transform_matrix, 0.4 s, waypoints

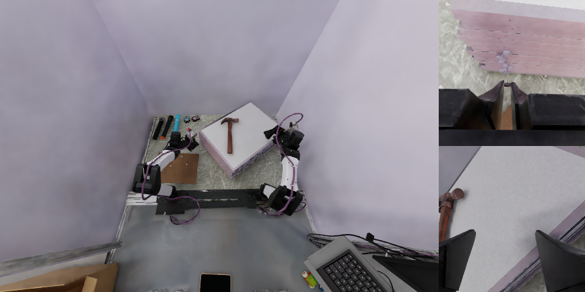R 341 -351 252, 93 15 -33, -4 -85 -52, 87. L 352 147 124, 56 -72 -41, -78 -63 5, 10. Camera -170 18 977, 51 -3 -86, -2 -100 3
right matrix: 0.358 -0.040 0.933 0.341 -0.498 -0.853 0.155 -0.351 0.790 -0.520 -0.326 0.252; gripper: 0.087
left matrix: 0.295 -0.777 0.556 0.352 -0.294 -0.628 -0.721 0.147 0.909 0.049 -0.414 0.124; gripper: 0.010

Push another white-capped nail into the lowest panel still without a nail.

right matrix: 0.358 -0.039 0.933 0.342 -0.498 -0.853 0.155 -0.351 0.790 -0.520 -0.325 0.252
left matrix: 0.203 -0.794 0.573 0.373 -0.279 -0.608 -0.743 0.130 0.938 -0.009 -0.345 0.146; gripper: 0.003
